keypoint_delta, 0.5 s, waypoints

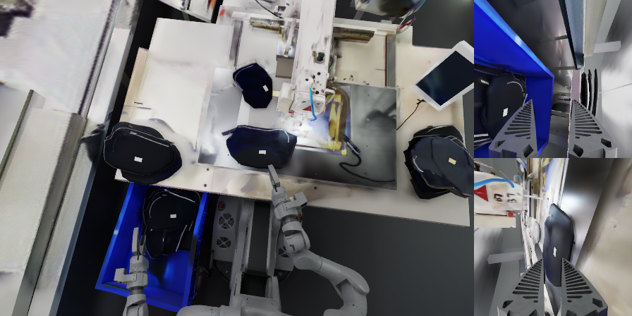R 140 1189 245, -22 40 89, 9 92 -39, 36. L -471 1326 -31, -16 38 91, -6 -93 37, 84. Camera 1719, -1 97 25, 100 1 0

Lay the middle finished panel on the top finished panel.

R494496527499491503501501501 L500500499500497502500505499
